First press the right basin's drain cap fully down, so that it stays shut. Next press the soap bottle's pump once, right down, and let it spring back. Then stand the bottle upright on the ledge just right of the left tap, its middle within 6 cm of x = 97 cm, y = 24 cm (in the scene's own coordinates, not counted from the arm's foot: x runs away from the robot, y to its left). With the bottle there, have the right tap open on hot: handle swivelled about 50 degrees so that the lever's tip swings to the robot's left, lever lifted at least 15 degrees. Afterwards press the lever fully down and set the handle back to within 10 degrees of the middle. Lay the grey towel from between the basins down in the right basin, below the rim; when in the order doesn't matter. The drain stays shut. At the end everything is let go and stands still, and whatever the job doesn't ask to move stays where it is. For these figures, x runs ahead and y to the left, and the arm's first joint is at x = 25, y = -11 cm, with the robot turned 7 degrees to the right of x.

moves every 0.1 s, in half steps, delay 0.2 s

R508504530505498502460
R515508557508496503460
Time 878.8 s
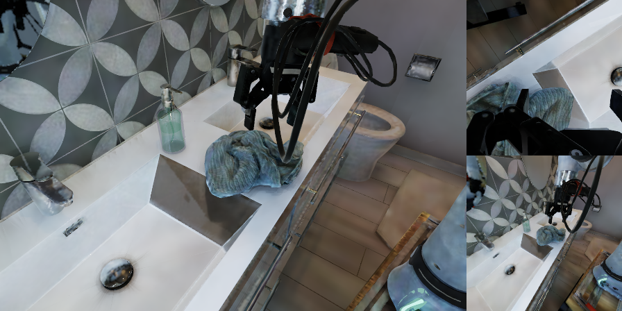C541 R521578349490596476411480458085e624500295

R525514586513494505460
R521514574511494504460
R524516580512492505460
R523516582513492505460
R526518594516490505460
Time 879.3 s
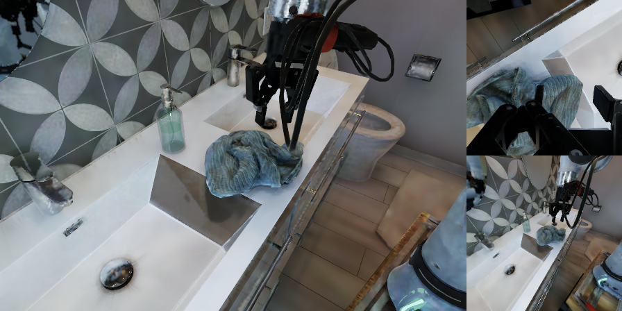C541 R524579359488597480412480456046e623499296

R523516573513492505463
R524516575513492505472
R525518582514492506481
R528518593516490505489
R525516573513492505500
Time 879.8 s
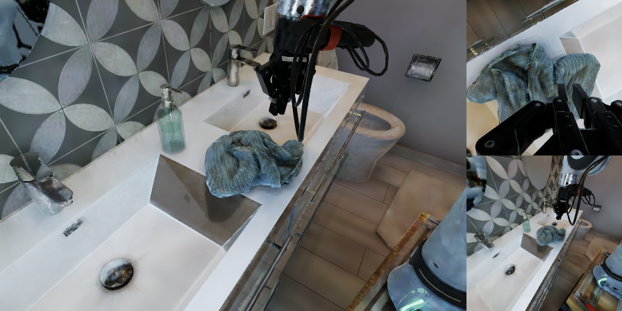C541 R527581373486598487415481451002e621499299

R525516577513492505500
R525516582515492504500
R528518593516490505500
R525514573513492503500
R525516577513492503500
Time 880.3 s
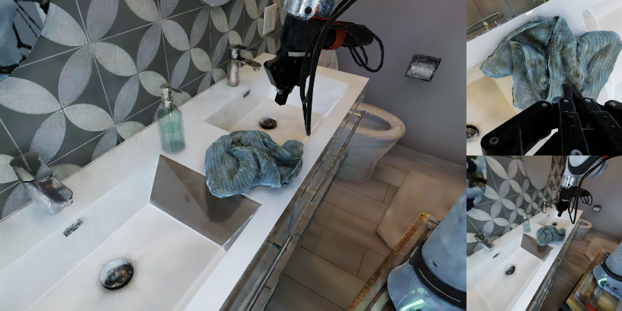C541 R531584387483598494417482447000e619498301

R525514583515490504500
R527514596518490505500
R522510576513492505500
R522510581513492503500
R522508585515490504500
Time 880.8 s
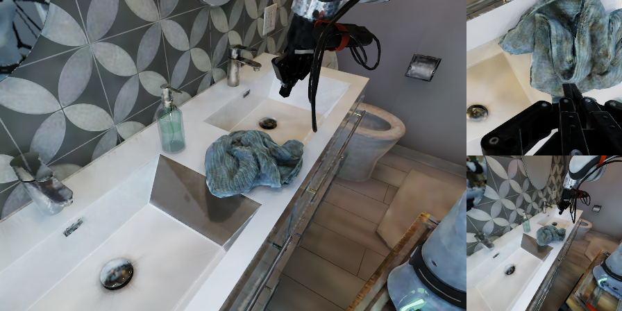C541 R536587401480598500420484443000e617497305

R524508599517490503500
R520506582513492503500
R522508585513492503500
R522508590514490502500
R523510600517490503500
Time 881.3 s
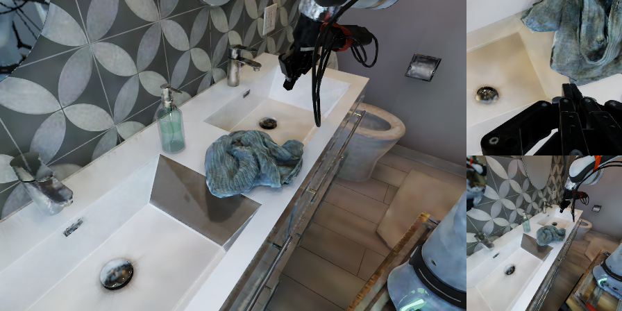C541 R539589413478597506422486439000e615496310

R519508580513492503500
R519510584513492503500
R519508589513492505500
R520508599516490505500
R515506580512492505500
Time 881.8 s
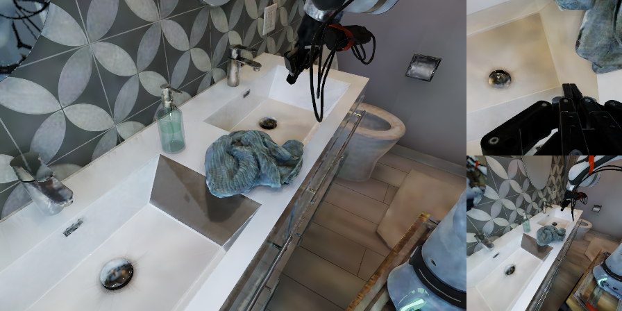C541 R544591428476596513425490435000e611496317

R515508584512492505500
R515508589514492506500
R518508600517490507500
R516506581512492505500
R517508585512492505500
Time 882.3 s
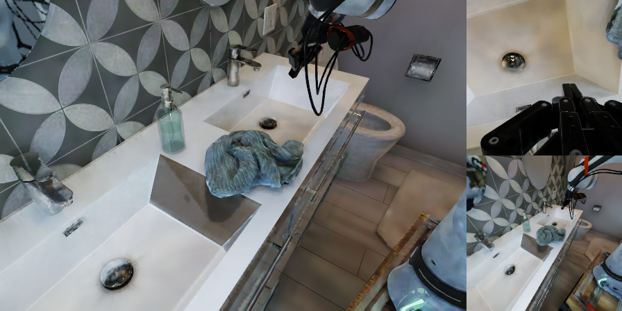C541 R548593442472594519428493431000e607497324

R516506590514492506500
R519506598516492505500
R517506583513494505500
R516506577513494503500
R511504568511494504500
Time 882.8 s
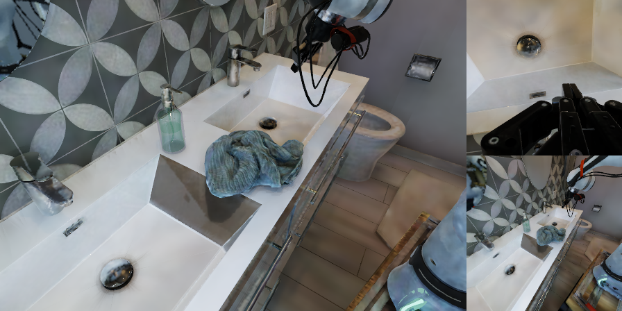C541 R552595456469592524431495428000e603498332

R509502563511494504500
R510502557511494504500
R510500551510496502500
R508500543508496503500
R506498539508496503500
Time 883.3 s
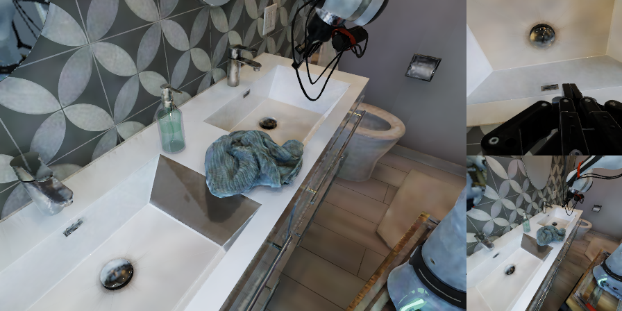C541 R554597464467590527433497426000e599500338

R506496535508496503500
R506496535508496503500
R506496535508498503500
R505496529507498501500
R504496522505498502500
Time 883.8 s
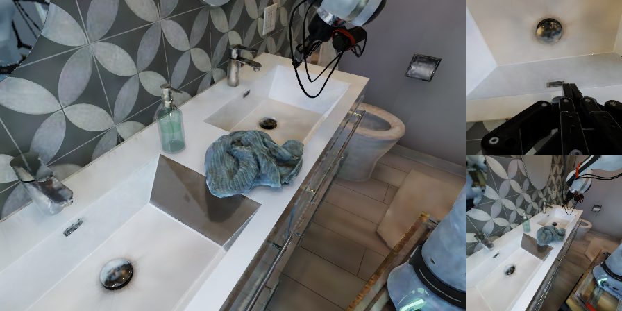C541 R554597469465589529434498425000e598501340

R503496519
R503494514
R503494514
R502494513
R502494513
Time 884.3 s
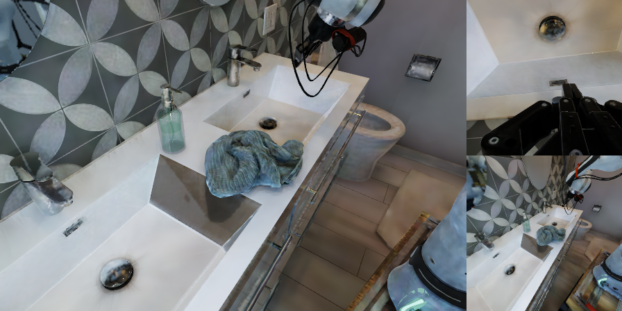C541 R555597470465589529434499425000e597501342

R502498508
R500500504
hold
hold
hold
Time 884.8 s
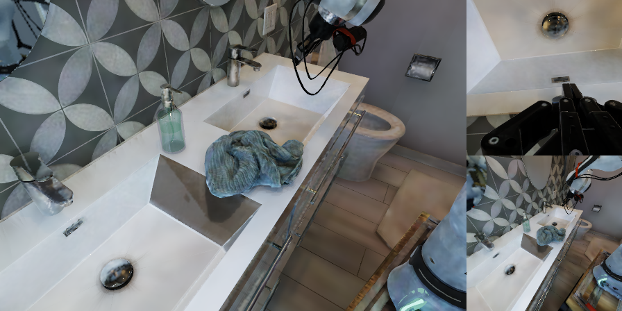C541 R555597472464588530434499425000e597502343

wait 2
R490526507498502496500
R480554514495506494500
R473580522491508491500
R473570522491508491500
R470576526491510491500
R469576528491512491500
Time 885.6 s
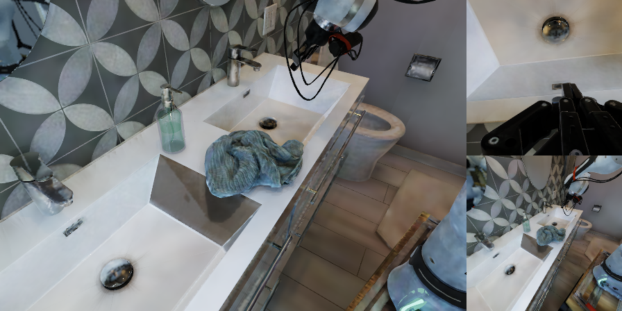C541 R553605473467590528434499425000e594504347

R469582531490512489500
R475564526491510491500
R476568528492512488500
R474572528492512488500
R472580529491512487500
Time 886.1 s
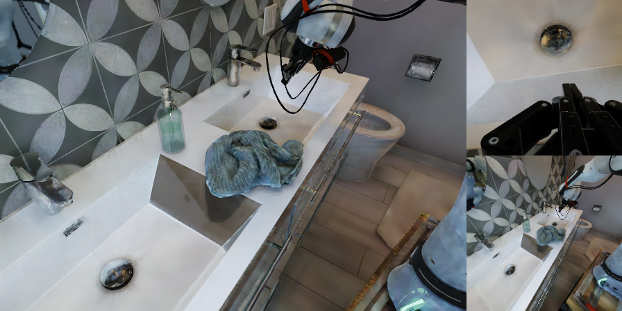C541 R548619477472593525431498428000e586511356

R477564525492510488500
R476570528492510488500
R477572529490512489500
R475580530489512487500
R478566522489510487500
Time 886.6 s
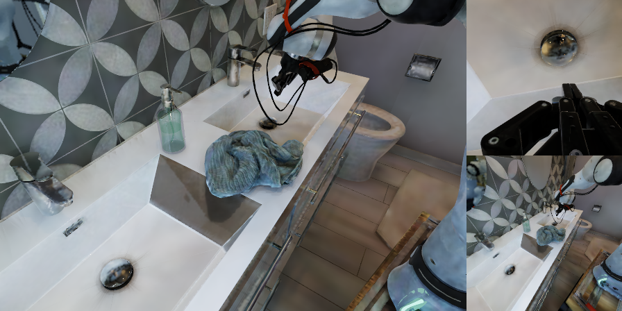C541 R544632481478595522427499431000e580519364

R478570520489510487500
R478574518488510488500
R483568515488510488500
R489570510491508491500
R495564507492506493500
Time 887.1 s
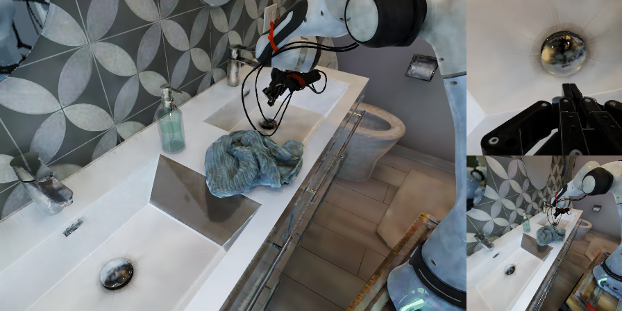C541 R540646485483597519424500435000e574529370

R496550502493504495500
R498540501496504496500
R498532501
R499522503
R499518503
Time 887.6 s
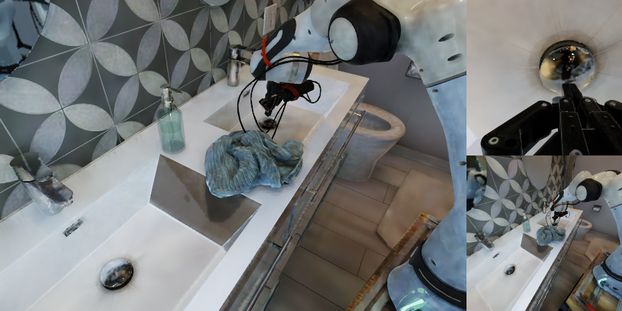C541 R539657485486598516424500435000e571536374

R499516503
R499516503
R499518503
R499518503
R499520503
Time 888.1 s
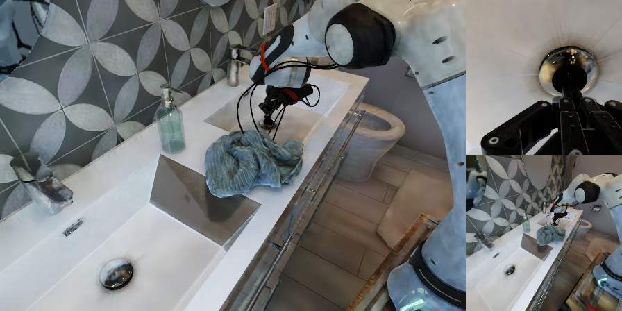C541 R539660485487598516424500435000e570538375

R499516503
R498516501
R500516500
R500516500
R501516497
R501516497
R501516497
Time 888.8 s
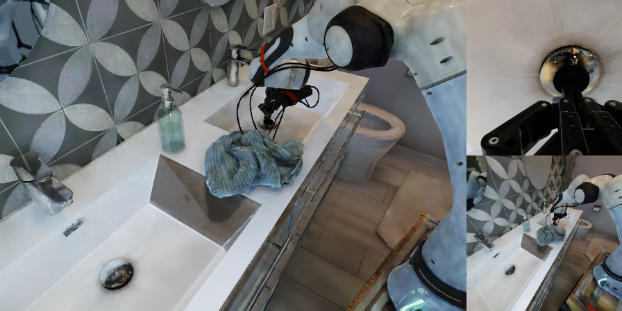C541 R539661486486598516424500435000e570539376

R501516497
R503516496
R503516496
R502516495
R502516495
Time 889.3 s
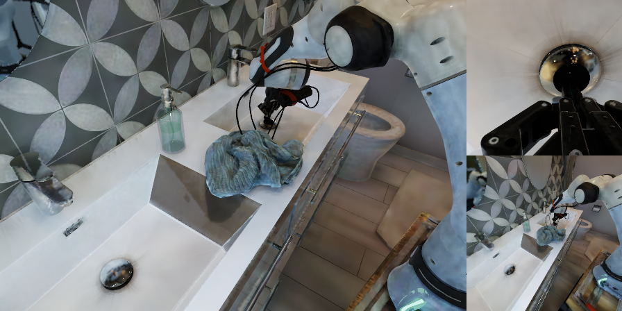C541 R538661486486598516423500436000e571539376

R502516495
R504516494
R513470487
R522424478
R531378469
R539338456
R533362450495502498500
R527358429493502499500
R523360415490502498500
R509358395492498497500
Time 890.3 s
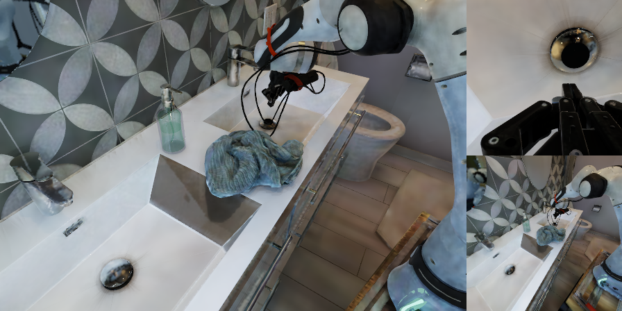C541 R542642487486597520423501436000e574529370

R505390406493498499500
R493392392494496501500
R478404375494494501500
R464404359496490500500
R474426379496492500500
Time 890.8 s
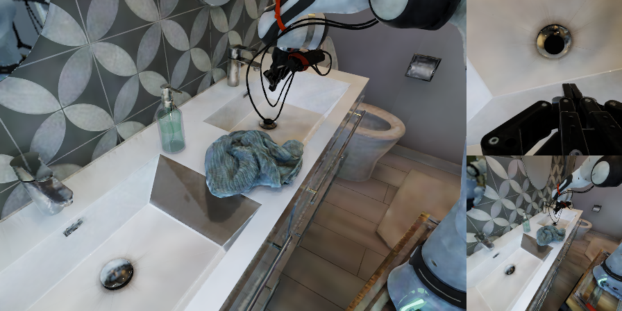C541 R538623478484597520425501434000e579516359

R476436384496494500500
R484446392496496500500
R484448394496496500500
R489456410
R484454410498496501500
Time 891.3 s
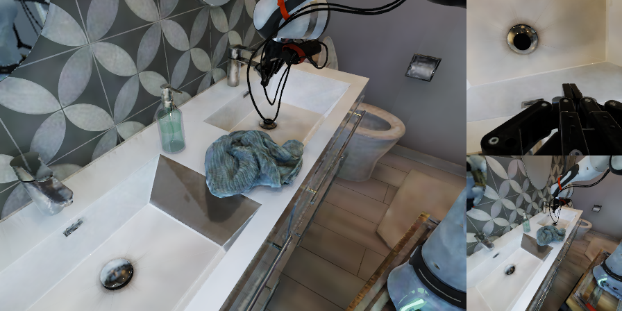C541 R529612463482596519428501431000e583508348

R481452407498494501500
R475446399499494503500
R482454413
R483452410499496503500
R482452409498494501500
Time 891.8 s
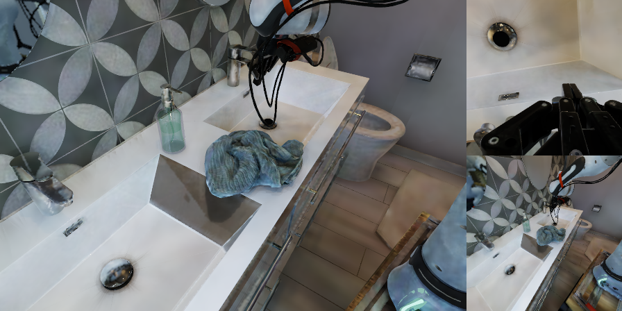C541 R522606453480596519431500428000e587504342

R476448402500494500500
R484458414
R483456412498496501500
R484454410498496501500
R482450404498494501500
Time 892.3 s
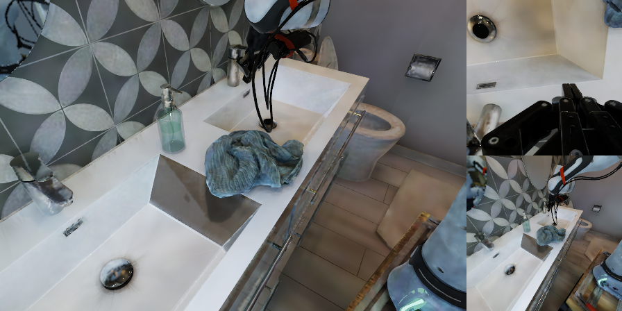C541 R513598441477595520434500425000e592500335

R490458416
R491458413497496499500
R490458411497496499500
R484454405499494498500
R493462419
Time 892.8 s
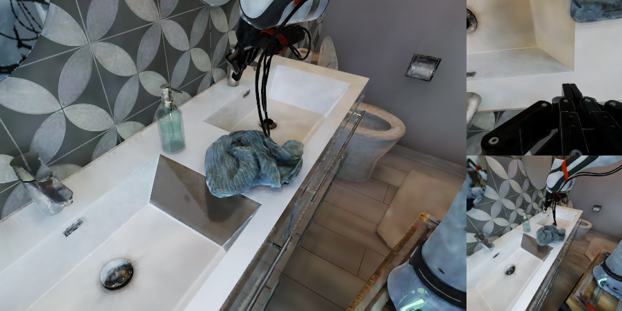C541 R504591430474594521437499423000e595499330

R492460417499496498500
R492458417499496498500
R487454410499494498500
R495462422
R494462420498496496500
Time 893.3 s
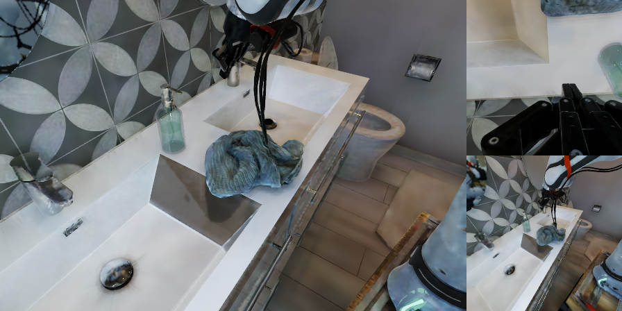C541 R497585420471593521440499420000e598497326

R494460420498496496500
R487456415498496496500
R496462428
R484464436501496497500
R472464447501494497500
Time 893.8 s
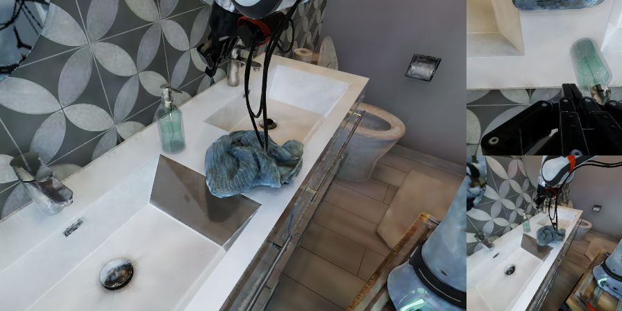C541 R488577407469593520444499417000e601497322

R456462448501494497500
R467470460
R456484484
R446498509499502494500
R435506523499502494500
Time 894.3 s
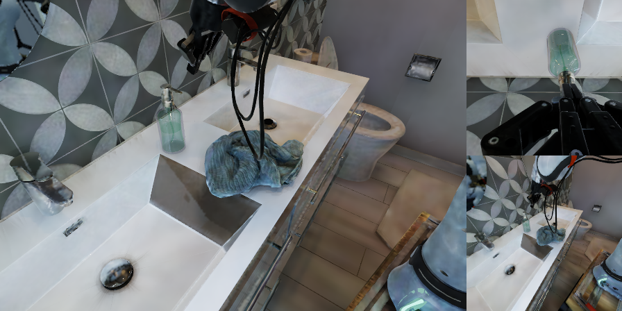C541 R479572398465592520448498415000e599497322

R444508521498502492500
R450510525498502492500
R458506523498502492500
R467504523498504492500
R476502519499504494500
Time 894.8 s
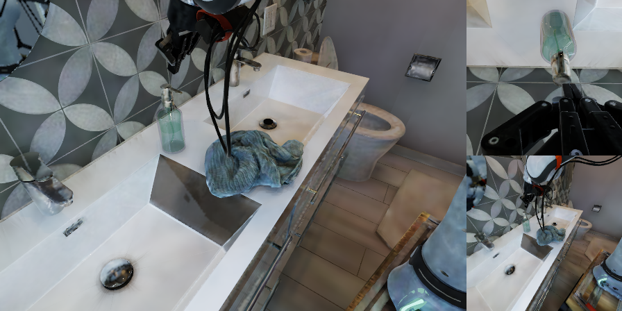C541 R467574403465592520448499415000e590499326

R482500513499502494500
R487498511499502494500
R491496509499502494500
R495496507499502494500
R496498504498502492500
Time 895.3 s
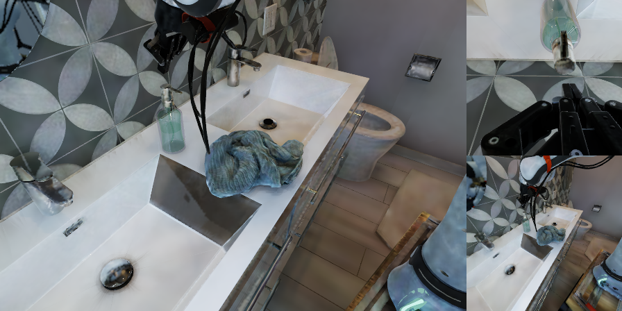C541 R462575406465592520448499415000e584501330

R497498504498502492500
R501496502498502492500
R504494500497502495500
R510494497497502495500
R513492496497502495500
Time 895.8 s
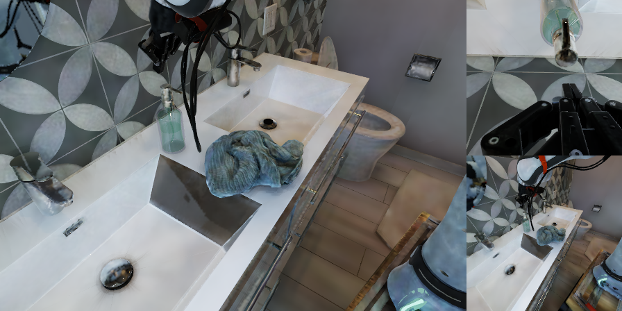C541 R458576408466592520448499415000e581503331

R515492495497502495500
R515492495497502495500
R513492496497502495500
R512494496
R510496497
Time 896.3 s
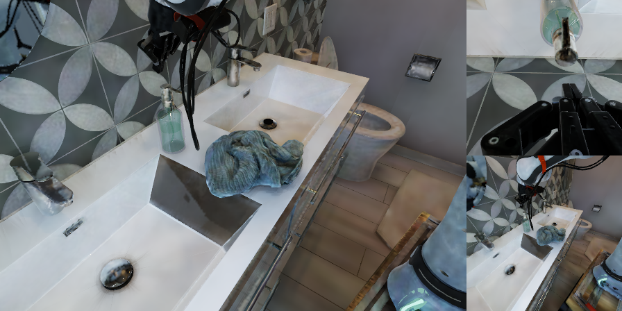C541 R459576408467592519447499415000e580503332

R508498498
R505498497
R505498497
R503498496
R504500498
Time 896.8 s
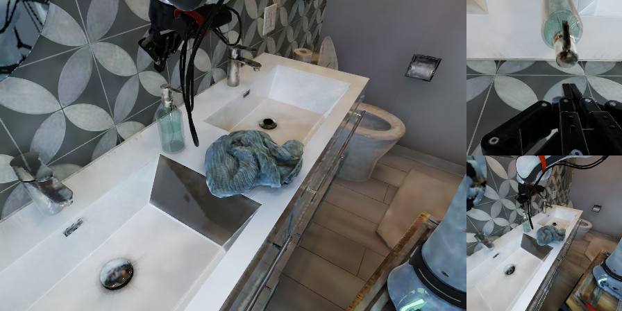C541 R460575408468593519447499415000e581503332

R504502498
R504502498
R504502498
R504502498
R504502498
R504502498
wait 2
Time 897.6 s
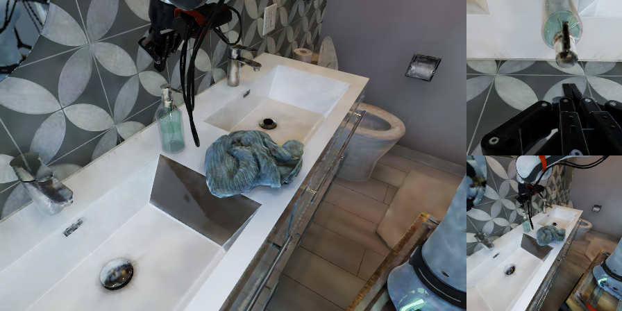C541 R460575408469593519447500415000e581503331

hold
hold
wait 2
R500516500
R502530499
R500538500
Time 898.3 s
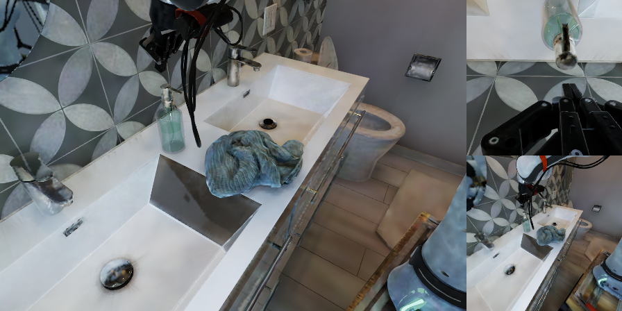C541 R461575407469593519447500415000e581502331

R497538504
R494538505
R492540506
R494548505
R496554504
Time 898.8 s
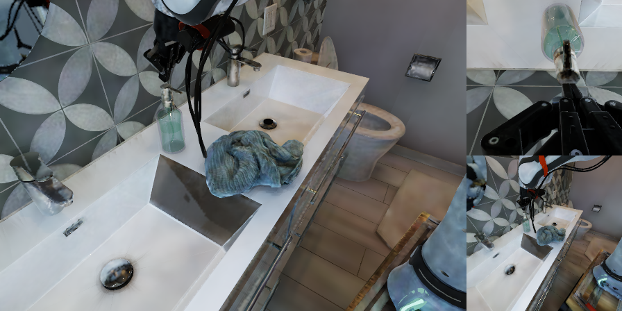C541 R462582406470594518447499415000e581502331

R497560504
R503580501
R507596496
R509606496
R507594496
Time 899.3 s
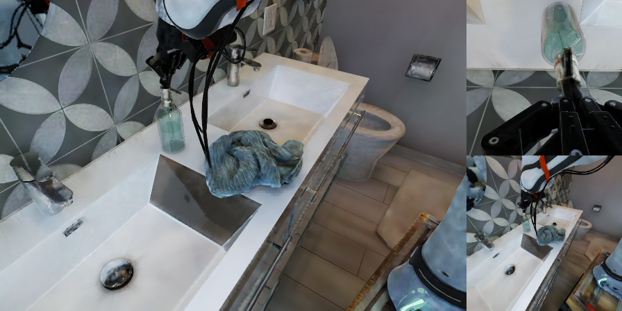C541 R462586406467592520447499415000e582502331

R507586496497500495500
R507586496496500493500
R507586496496500491500
R507586496496500491500
R507586496496500491500
